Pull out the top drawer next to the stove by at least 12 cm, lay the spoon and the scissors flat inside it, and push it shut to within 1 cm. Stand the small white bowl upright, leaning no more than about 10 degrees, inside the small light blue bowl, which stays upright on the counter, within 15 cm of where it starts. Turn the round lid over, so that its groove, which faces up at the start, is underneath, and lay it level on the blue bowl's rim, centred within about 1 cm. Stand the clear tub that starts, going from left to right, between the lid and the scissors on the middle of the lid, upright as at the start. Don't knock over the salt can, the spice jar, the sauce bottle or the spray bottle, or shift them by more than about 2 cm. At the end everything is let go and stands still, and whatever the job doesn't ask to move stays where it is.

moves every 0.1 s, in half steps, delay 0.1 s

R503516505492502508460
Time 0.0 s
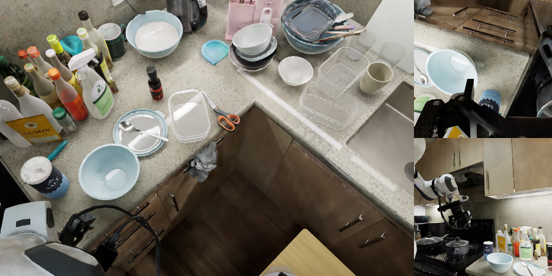C562 R434678280497595530444523420088e541588208

R506532508484504514460
R512564516467506528460
R518590524454508539460
R525614530442510550468
R528630535436512559478
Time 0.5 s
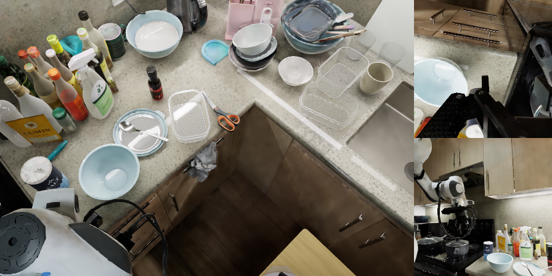C562 R435687282484598513439500421052e541587212

R529636537433514560487
R521600529455510543500
R518600532455510542500
R512600532459520545500
R515610535454530547500
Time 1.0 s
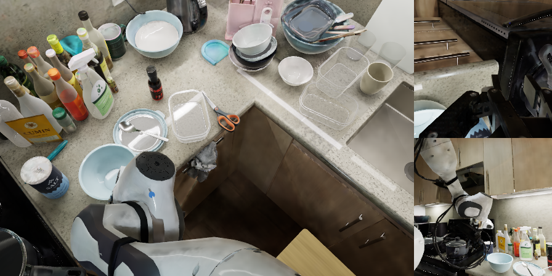C562 R441710287449583477442447439034e534588230

R527626551456548546500
R533636561459560545500
R538642566459568543500
R543646570459572543500
R546648573460572541500
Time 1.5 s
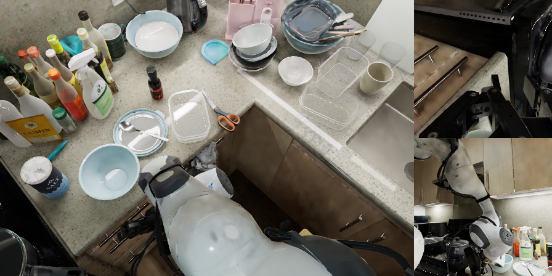C562 R447733295419556482447417482034e516595249

R548648574460574541500
R535634568463566535500
R523622560468558533500
R499600548480540528500
R483582539492528523500
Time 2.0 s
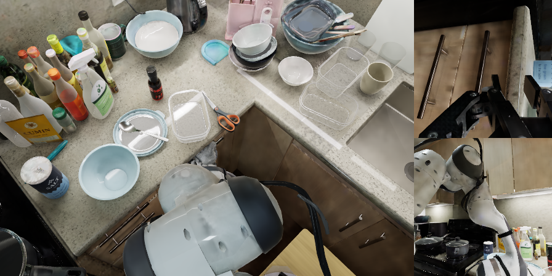C562 R455756304407535508468408522034e500616272

R455578535505520520500
R434580536515516521500
R421574532518514517500
R419568530517510515500
R422552528511508511500
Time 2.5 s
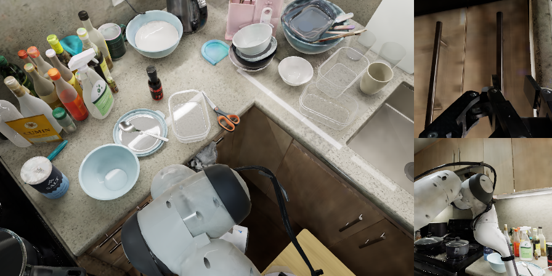C562 R444770308405525519479404520034e493634282

R425536531506506508500
R440520529505504505500
R451512526
R472510519
R486508513
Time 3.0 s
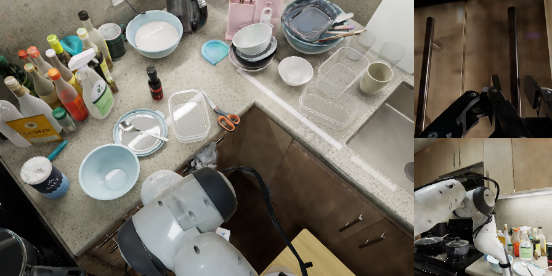C562 R433774311404520520484403517034e490642283

R495506509
R500506506
R500506506
R500506506
R498504506
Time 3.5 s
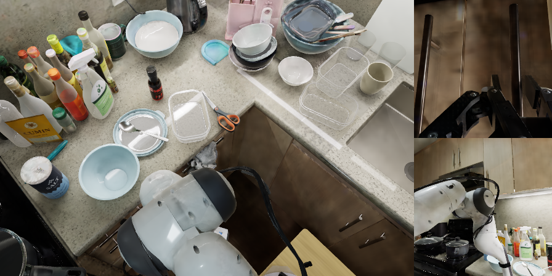C562 R432775312404520521483403517034e490642283

R497502503
hold
hold
hold
hold
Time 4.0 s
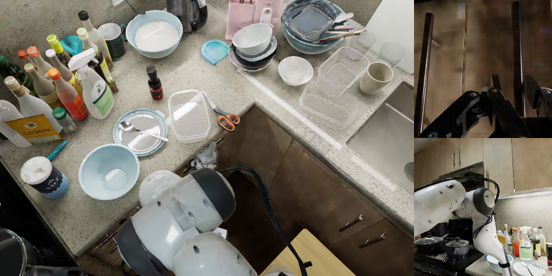C562 R432775312405521521483403517034e490642283

R502498501500502500466
R502498501500502500466
R502498501500500500468
R502504499499500498478
R508510494499500496488
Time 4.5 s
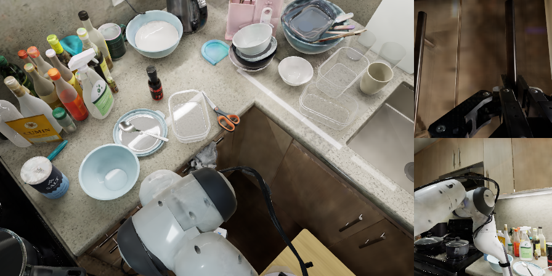C562 R431773313404519522484403517013e490641283

R508510494499500496488
R520504481499500496488
R534500466
R546500455496500493490
R555498445492500492490
R566498435481500480490
R572498427471498469490
R584500415455498452490
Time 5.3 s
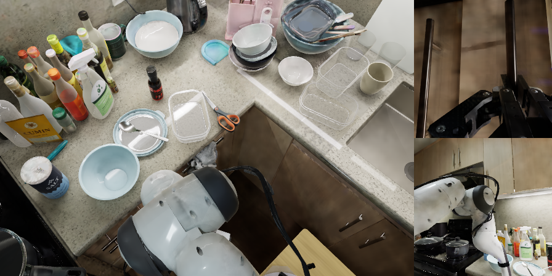C562 R436774309406524522480404522013e491636281

R595500404442498440490
R598500401440496438490
R598500401444496441490
R590498409455498454490
R578498420466498466490
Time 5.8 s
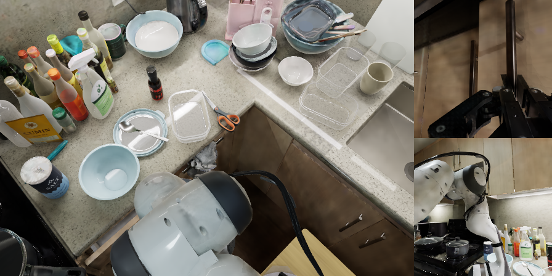C562 R446774298417556510455424546013e494621273

R584498415470498473490
R590498409472498476490
R601498397472496474490
R610498389470496473490
R613498386471496471490
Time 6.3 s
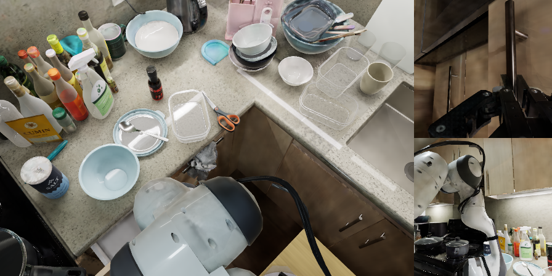C562 R458774286427569500444441558013e497614268

R610498387473498472490
R595498404476498475490
R580498421481498480490
R558498441485496486490
R543498458488496490490
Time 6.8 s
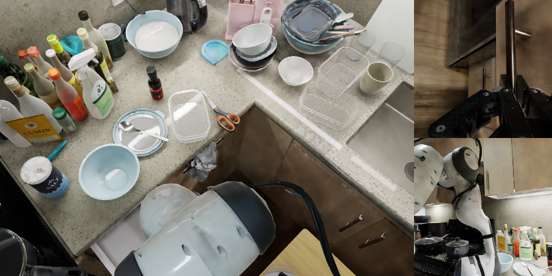C562 R469774274435576493439453564013e499610265

R531498469492496492490
R528498474491496493490
R528498474493498494490
R526498474493498494490
R525498478495498495490
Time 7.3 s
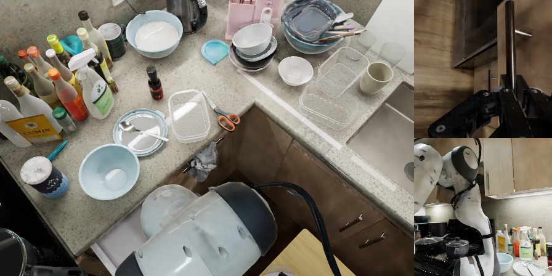C562 R471774273436576491438455564013e500609264

R522498479495498495490
R520498481495498495490
R519498483495498495490
R519498483495498495490
R519498483497498497490
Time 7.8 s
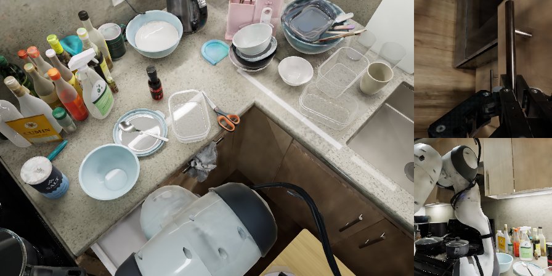C562 R471774272436577490438456565013e499609264

R517498484
R514498487
R511498491
R508498494
R505498497
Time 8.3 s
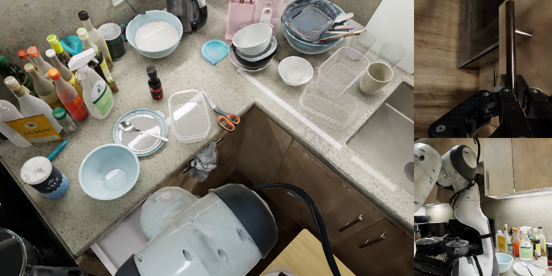C562 R473774270437577489437458565013e499609263

R496496507502500501517
R485496517503502503517
R499480518503502503517
R506462522503502505509
R512430530503502503500
